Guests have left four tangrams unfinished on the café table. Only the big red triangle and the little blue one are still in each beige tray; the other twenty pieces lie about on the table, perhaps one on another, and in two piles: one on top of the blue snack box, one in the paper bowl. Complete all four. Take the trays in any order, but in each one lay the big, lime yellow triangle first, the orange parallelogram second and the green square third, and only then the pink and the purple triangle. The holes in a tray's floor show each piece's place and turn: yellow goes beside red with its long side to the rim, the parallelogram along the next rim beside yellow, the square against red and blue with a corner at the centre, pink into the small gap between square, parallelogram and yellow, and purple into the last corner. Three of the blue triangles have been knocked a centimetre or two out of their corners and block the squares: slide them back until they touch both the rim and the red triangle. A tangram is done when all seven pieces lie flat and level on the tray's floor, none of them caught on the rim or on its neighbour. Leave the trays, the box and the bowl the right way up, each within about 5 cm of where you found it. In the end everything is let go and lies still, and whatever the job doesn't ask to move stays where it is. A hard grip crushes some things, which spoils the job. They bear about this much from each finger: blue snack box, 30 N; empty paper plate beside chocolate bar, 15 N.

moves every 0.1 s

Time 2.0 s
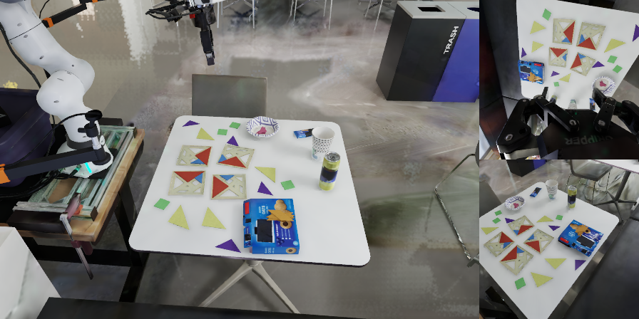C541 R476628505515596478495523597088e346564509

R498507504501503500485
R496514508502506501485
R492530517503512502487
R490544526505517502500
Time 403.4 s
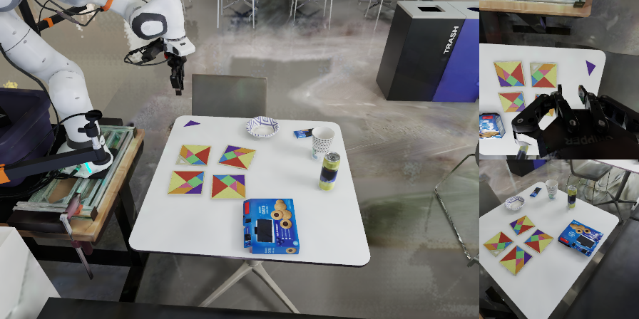C541 R440674544500600500507500600040e339565498

R500513510500498500523
R501526520500495500520
R504537529500492499511
R505551538500490498500
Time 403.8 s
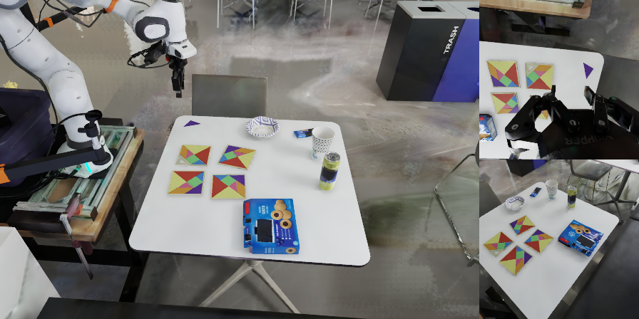C541 R440680550499600500502500600061e344564500

R505561543500489498500
R503568545500488499500
R503570544500488499500
R504571543500488499500
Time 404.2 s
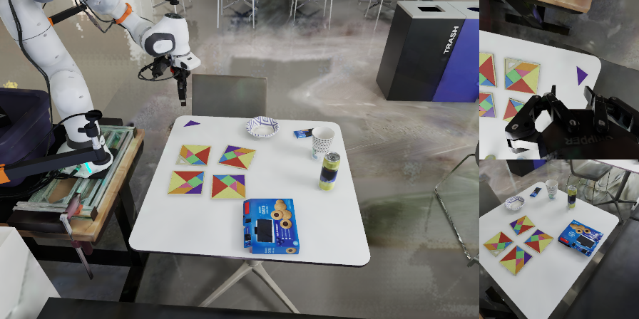C541 R440698562499600500490500600061e361564509

R506569543500488499500
R508570541500488499500
R508571541500489499500
R508566535500491499500
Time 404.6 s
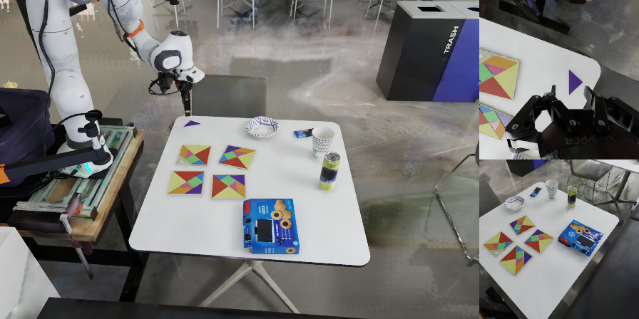C541 R440718573499600499478501598061e379568521

R507561531500494499500e561533531
R506546523501496498500e546527521
R505532518502498498500
R505517512502499498500
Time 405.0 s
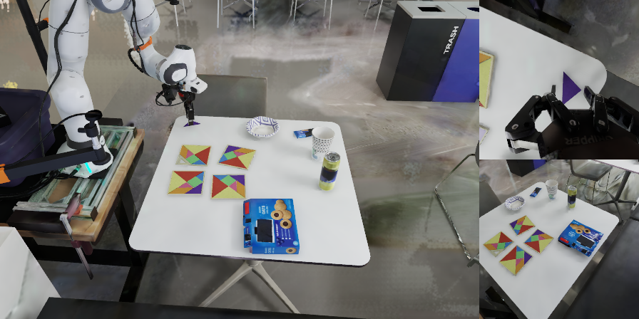C541 R441733578498600498473502596061e393576529

R504505509502499498500
R503499507502499498500
R501496506502499498500
R500497504502500498500
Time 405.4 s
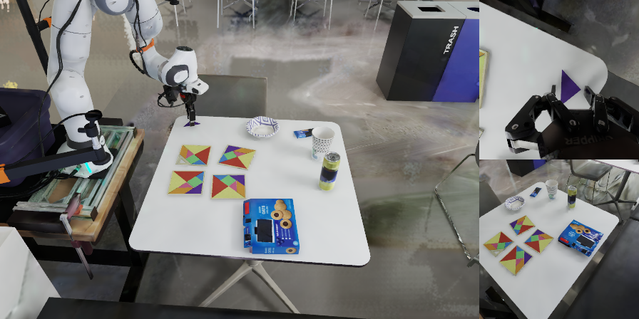C541 R442734579498600498472501596061e395577530

R500497504
R500497503
R499498501
R498499500
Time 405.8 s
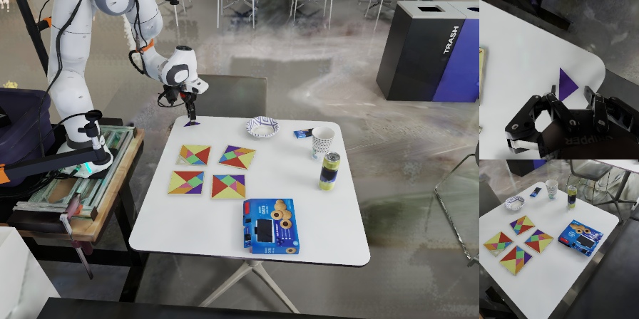C541 R443733580499600499472500596061e395577529

R497499499
R497500498
R497499498
R498499498
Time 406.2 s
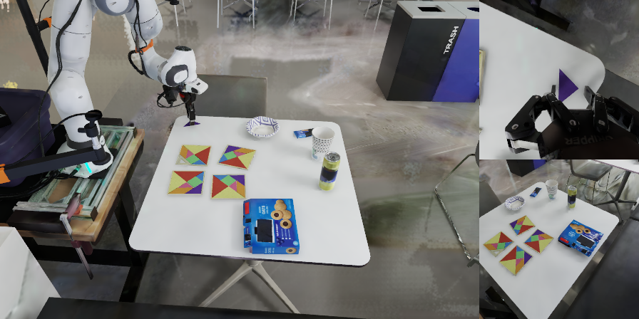C541 R442734580499600500473500596061e395577529

R499498498
R500498499
R501498499
R501498499
hold
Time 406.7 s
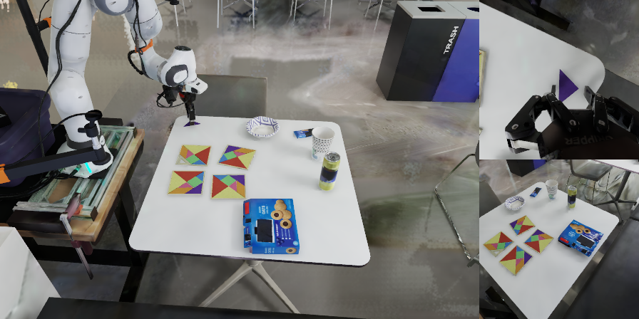C541 R442733580500600500473500596061e395577529

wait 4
R500503500
R500506499
R500507499
R501507500
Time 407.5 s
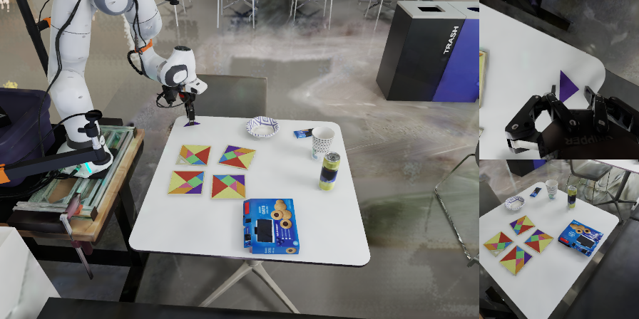C541 R441733579500600499472500596061e395577529

R502507501
R502507501
R502507502
R502507502
R502507502
R502506502
R501505503
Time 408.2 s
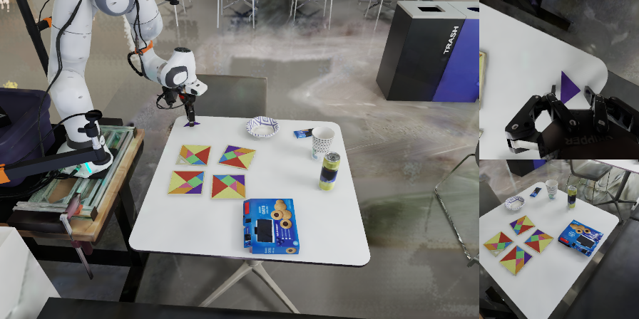C541 R441735579500600500473500596061e396578529

R501502503
R502500503
R502499503
R502499502
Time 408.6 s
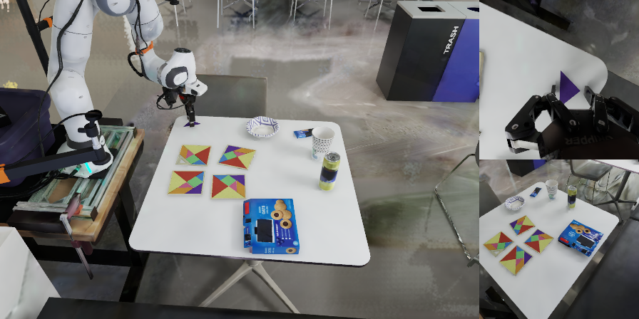C541 R442735580500600500473500596061e396578530

hold
hold
hold
hold
R500500499500500500477
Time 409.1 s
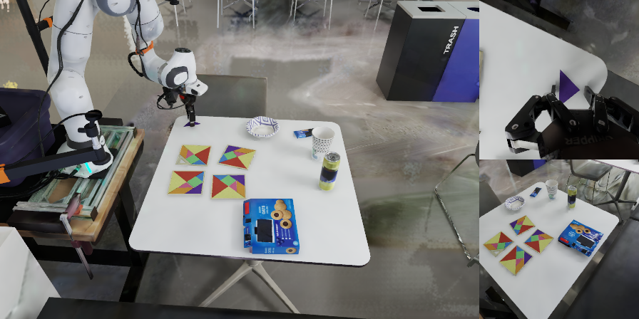C541 R442735580500600500473500596060e396578530

R500500499500500500477
R500500499500500500479
R499500500500499500489
R498500500
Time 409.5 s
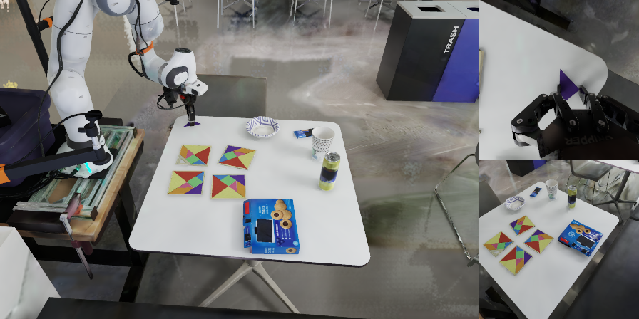C541 R442735580500600500472500596041e396578530

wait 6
R499496500
R500492501
R500485501
R501478500
R502475499
R502474498
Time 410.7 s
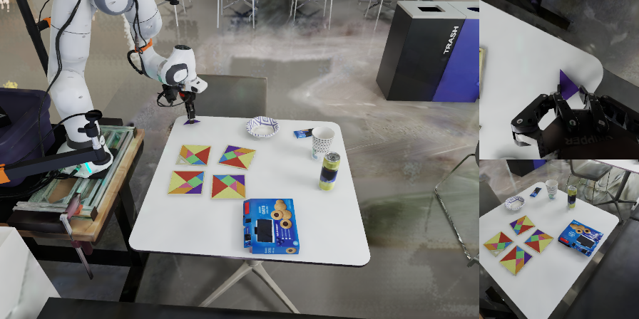C541 R442732581500600500471500596041e394577529

R501479497
R500485496
R499490495
R498492495
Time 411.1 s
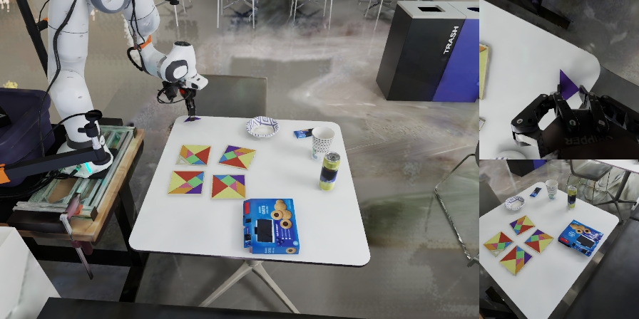C541 R443729581501600500471501596041e392575527

R498493495
R498493496
R499494497
R499496498
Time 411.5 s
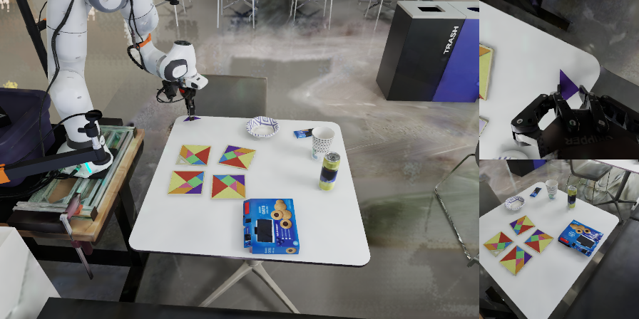C541 R442728580500600500472500596041e391574526

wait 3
R501502501
R501502501
R501502501
R501502501
R501502501
R501502501
R501502501
R501497497499497500500
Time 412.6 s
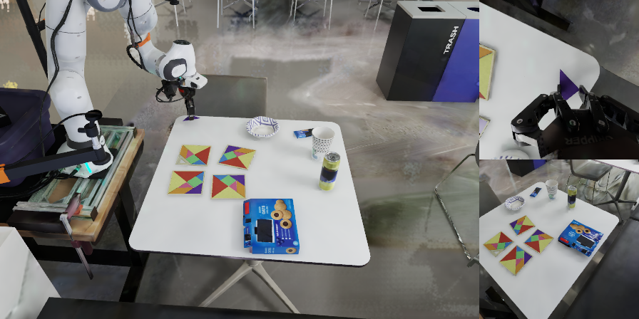C541 R442727580500600500471500596041e390574526

R501492492499493500500
R500489475498481499500
R500487459496470498500
R498487441494458497500
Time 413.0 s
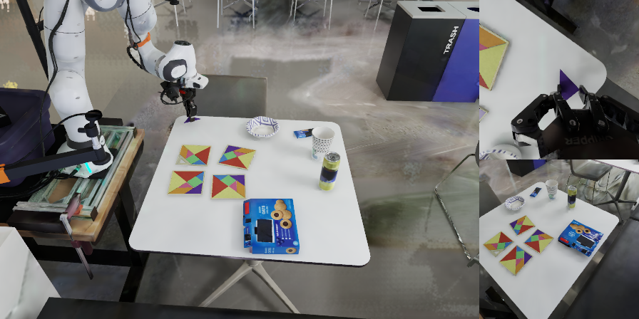C541 R443726574500600498453502588041e389573523

R496487430493449496500
R494489424492445496500
R494490424492443496500
R495491425492442497500
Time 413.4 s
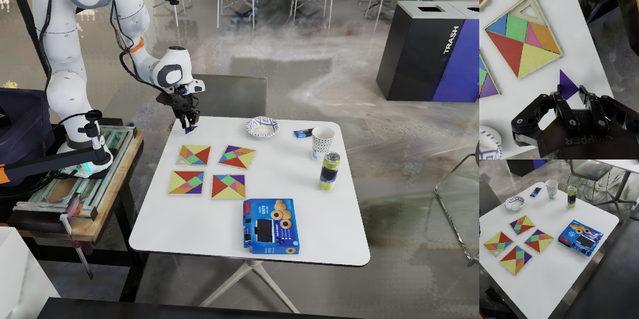C541 R442725551504599490413508550041e384569516

R495492426492442498500
R495493428491442499500
R496493429491442500500
R495496431490442501500
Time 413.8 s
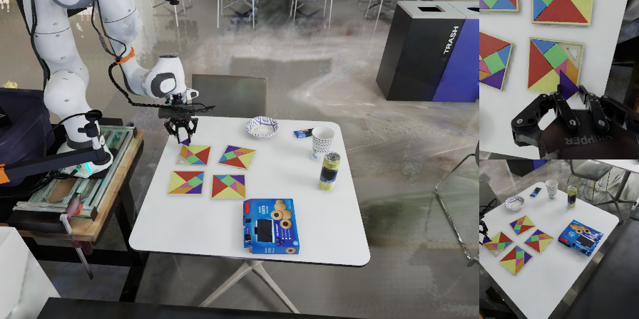C541 R441725528509598483401508491041e380567510

R495499432490442502500
R495506443491450503500
R494512454493458503500
R496515476497472502500
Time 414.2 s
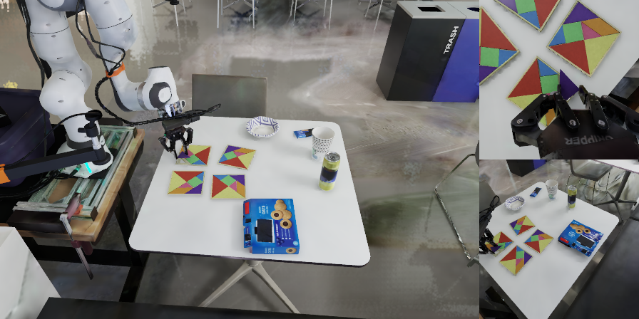C541 R440727508516596477417500444041e380567504

R498518493500484502500
R502514503502492501500
R505510508503495500500
R505506509503497500500
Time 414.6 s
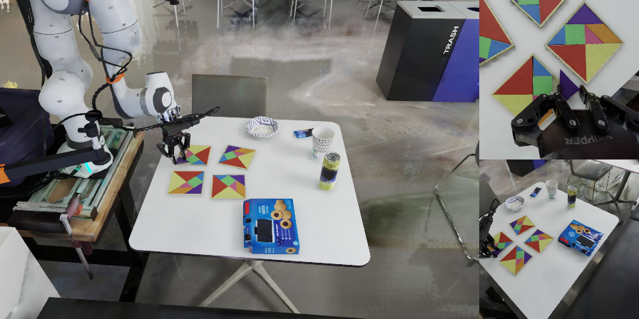C541 R439730505516596477423497436041e384568503

R504504508504499499500
R504502508504499499500
R503502508504499499500
R503502506
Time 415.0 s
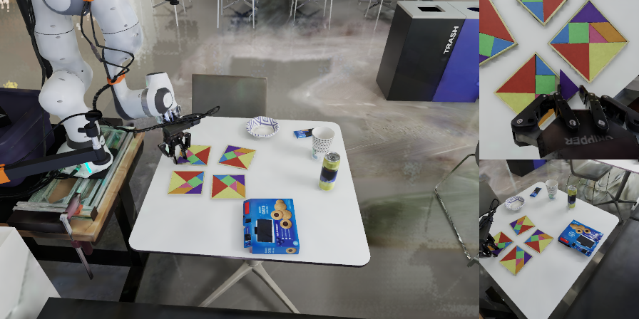C541 R439730506517596479424499435041e385568503

R501502503
R501501502
hold
hold
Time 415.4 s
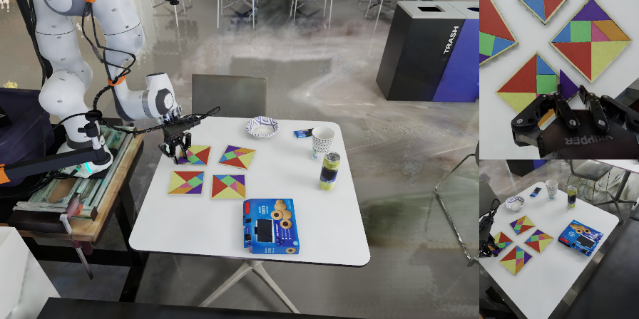C541 R440731507517597480424500435041e386569503

hold
hold
hold
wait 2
R500500500498500499500
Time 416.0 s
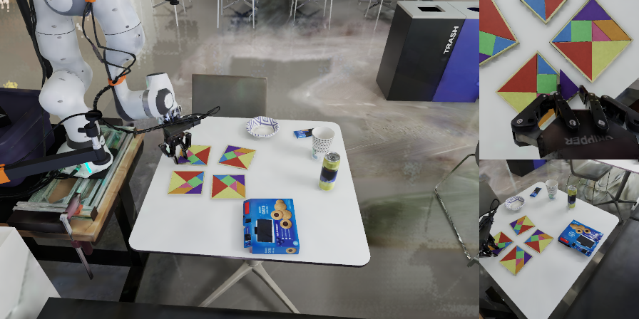C541 R440731507517597480424500435041e386569503

R499501500496500498500
R499502500496500498500
R500502500497500498500
R500502501
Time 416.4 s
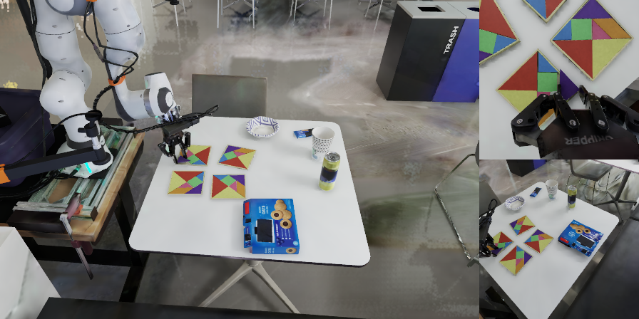C541 R439731508519596479424501435041e386569504

R500502502
R500502504
R500502506
R499502506
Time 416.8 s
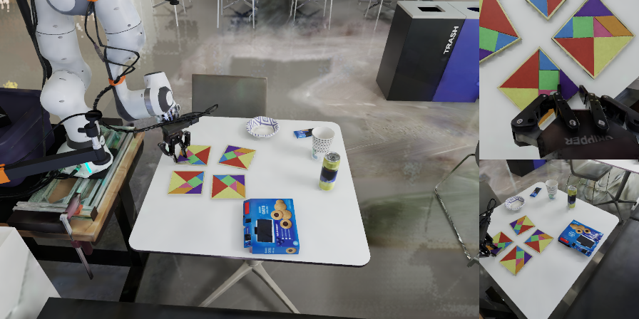C541 R439731510519596480424501435041e386569504

R499502505
R499502502
R500502500
R500502499
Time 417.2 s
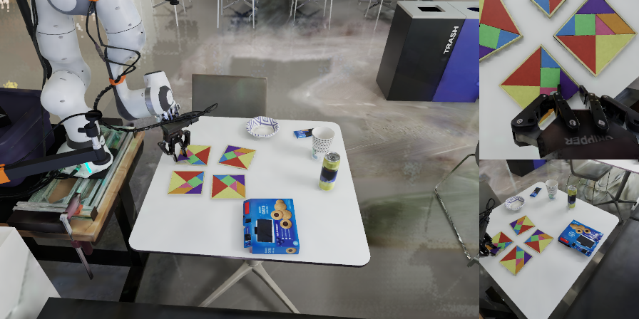C541 R439731511519596480424501435041e386569505

R500502499
R500502499
hold
hold
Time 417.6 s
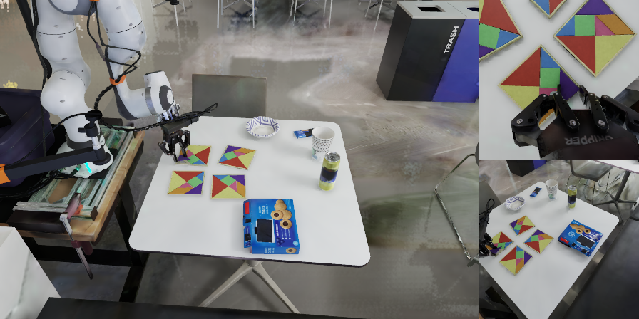C541 R439731511520596478424500434041e386569505

hold
hold
hold
hold
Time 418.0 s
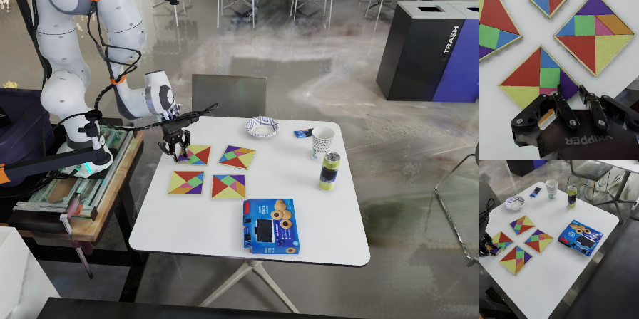C541 R439731511520595478424500435041e386569505

hold
R500500499
R500499499500501501500
hold
R499499499
hold
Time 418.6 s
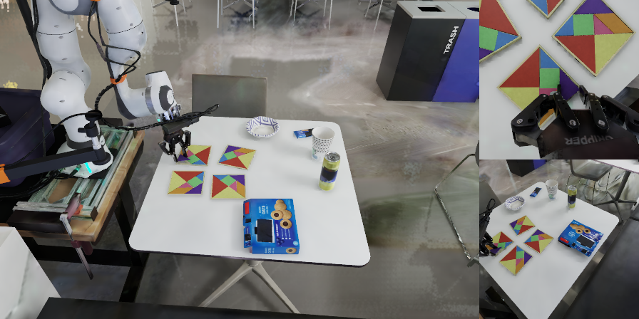C541 R439732511519596477423500437041e387569505

hold
hold
hold
hold
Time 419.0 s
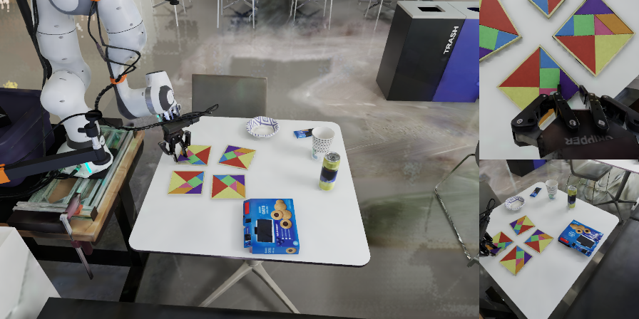C541 R439732511518596477423500436041e387569505

hold
hold
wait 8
R499499500500500499507
R499499500500500499507
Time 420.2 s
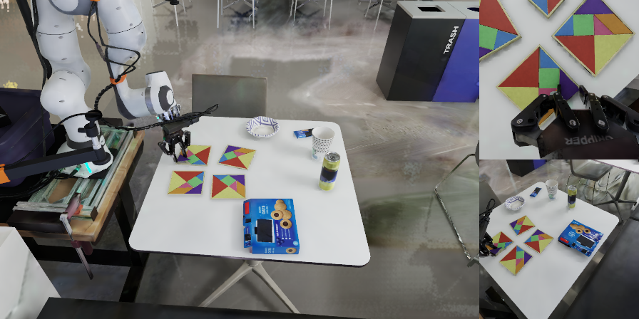C541 R438732511518596477423499436044e386569505

R500499500500500499507
R501498500
R503498500
R502498500
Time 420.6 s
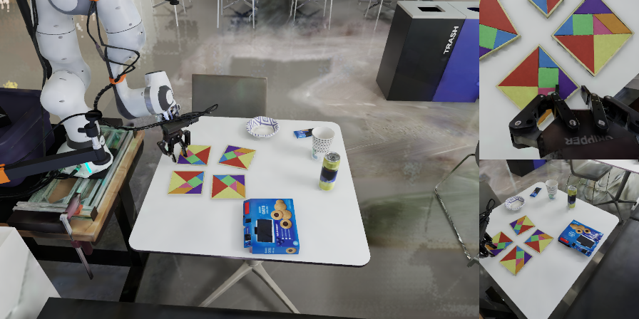C541 R438731511518596477424499436048e386569505

hold
hold
hold
hold
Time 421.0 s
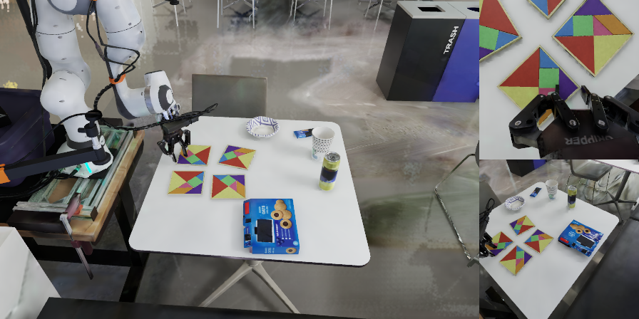C541 R438731511519596477424500436048e385569505

R501493500
R501485500
R507467499502506500500
R511452498504512500500
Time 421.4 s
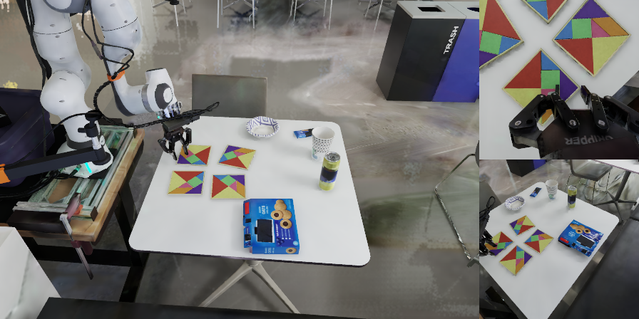C541 R440727511518596478421501439048e381567505

R525451495509528498540
R535454493514542497540e457490500
R543468492516553497538
R548482492517558499529
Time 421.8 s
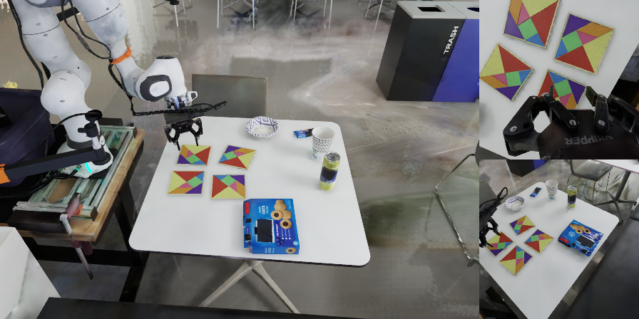C541 R450715508513598484403510479072e370564505

R555494493516560502520
R559503494516561504512
R557509496513556505500
R553512497511550507500
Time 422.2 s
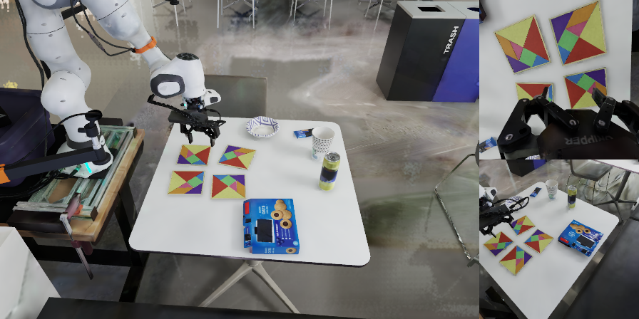C541 R464711505506600494409508540088e376566505

R542514498508537507500
R532513500506527506500
R522511501503515504500
R514509502502507503500
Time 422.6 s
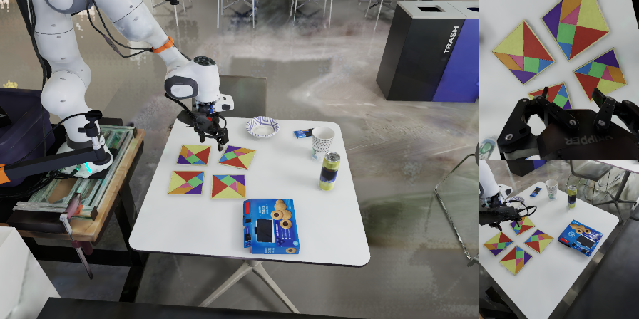C541 R472713504502600498422503562088e384568505

R509507502502503503500
R506506502502502503500
R506506502502502502500
R506506502
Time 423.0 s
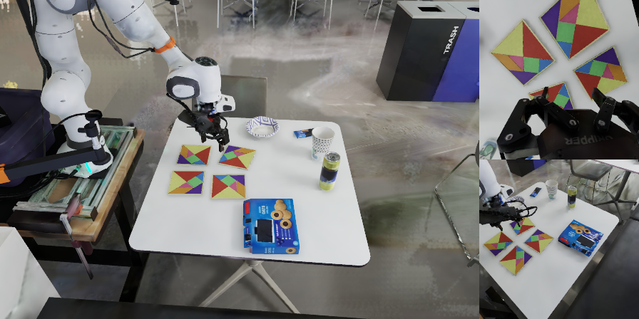C541 R472713505501600499423502564088e386569505

R506506501
R504505501
R503503501
hold
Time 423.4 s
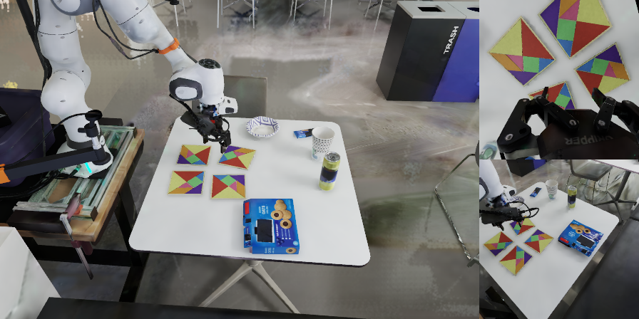C541 R474715505500600500424500565088e388570505

hold
hold
R498498500
R498498500
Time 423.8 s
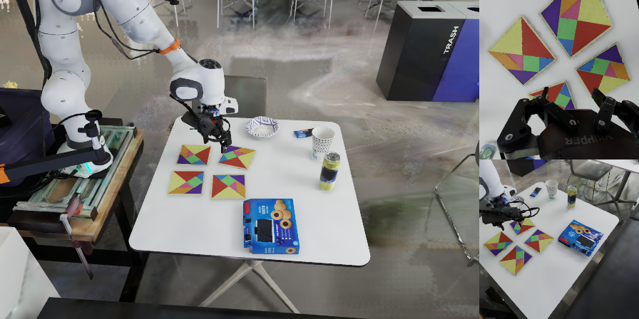C541 R474715505500600500423500564088e388570505

R498498500
R498498500
R498498500
R498498500
R498498500
R504499495
R509499490500502500500
R522500479500504500500
R534500470500506500500
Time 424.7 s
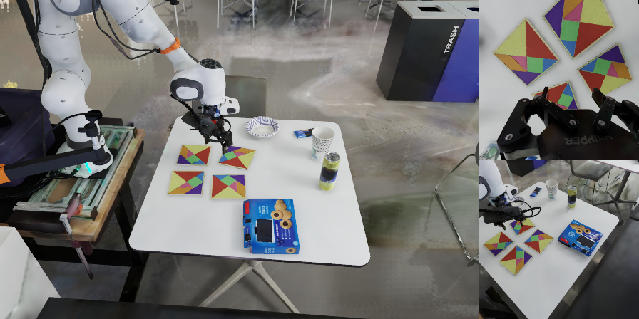C541 R476713502501600500425500566088e389570505

R548503460500507501500
R556507454500509501500
R562510450499509501500
R564513449499510501500
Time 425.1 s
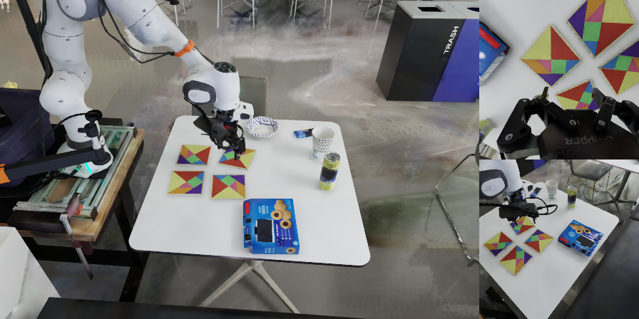C541 R490711489501600500431501573088e396574502

R560516455500509502500
R554518460500508502500
R542520472500505502500
R531521481500503501500
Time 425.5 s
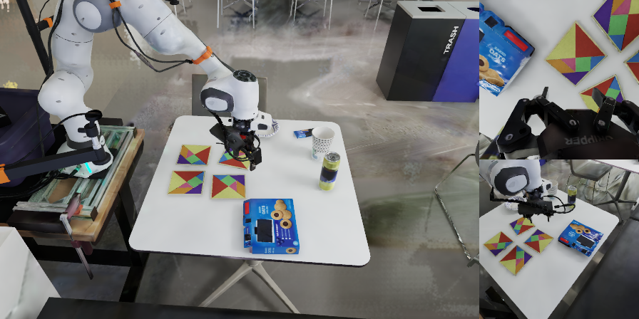C541 R502712478501600499437501577088e406580500

R520519490
R512515494500499501500
R508511496
R506509496
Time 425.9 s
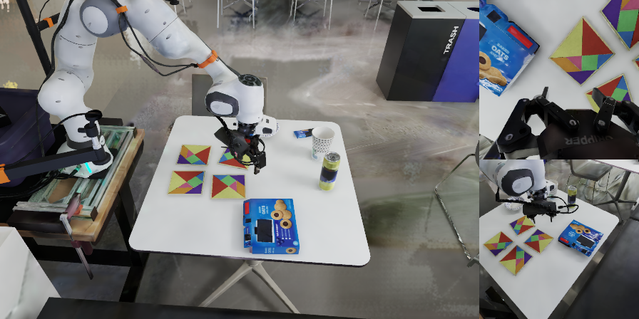C541 R505715477500600499436501577088e409583499

R505508496
R504509496
R504508497
R503507498
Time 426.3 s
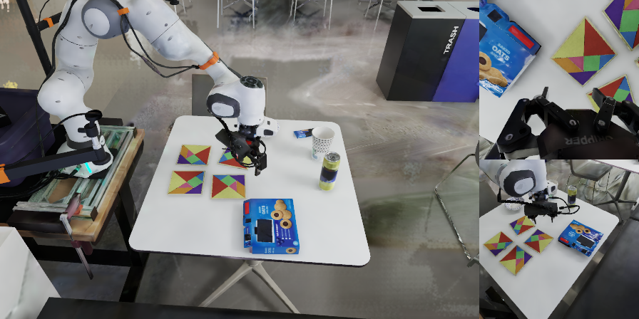C541 R506716476500600499436500577088e410584499

R503504500
hold
hold
R499498500
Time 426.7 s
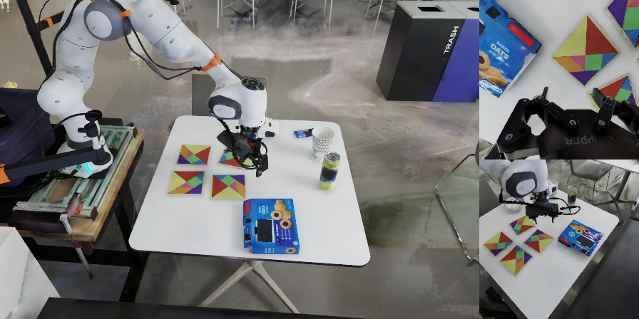C541 R507717476500600500436500577088e411585498

R498498500
R498498500
R498498500
R498498500
R498498500
R498498500
R498498500
R498498500
R498499500
R498499500
R498500500
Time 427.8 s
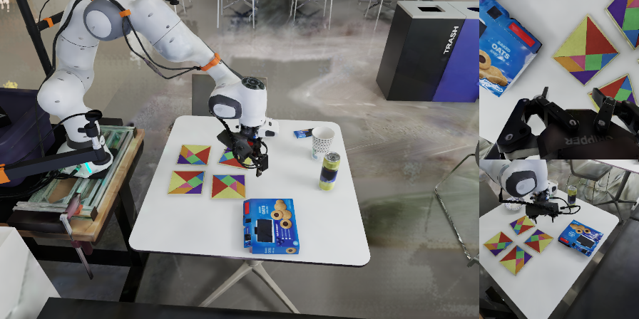C541 R507717476500600499436500577088e411585498

R498500500
R498500500
R498501500
hold
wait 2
